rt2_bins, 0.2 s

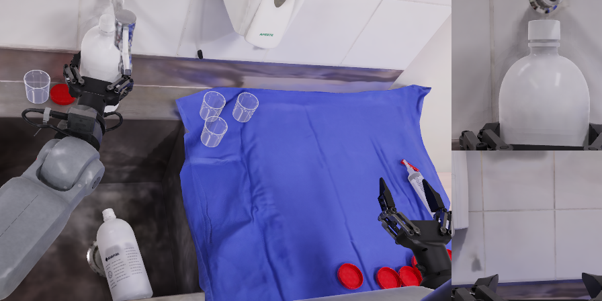R 331 -389 520, 100 -6 0, -6 -100 0, 88. L 702 82 403, 97 -24 -5, -24 -97 0, 84. Camera -3 185 1121, 52 -34 -78, -19 -94 28

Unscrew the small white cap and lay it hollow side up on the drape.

0 128 128 128 128 128 128 0 126 129 137 128 128 128 131
